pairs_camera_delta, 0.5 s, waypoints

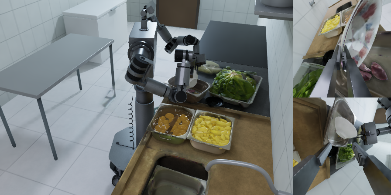R 313 -181 1813, 17 24 95, 19 -96 21, 41. L 395 -195 2039, -7 92 -40, -88 13 46, 3. Base. Camera 1222, 0 -83 -56

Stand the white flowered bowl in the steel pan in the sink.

R: position x=+0 y=+0 z=+0 grip=-2 | L: position x=-8 y=-10 z=-4 rotation rx=+4.5 ry=-19.2 rz=+7.5 grip=-3
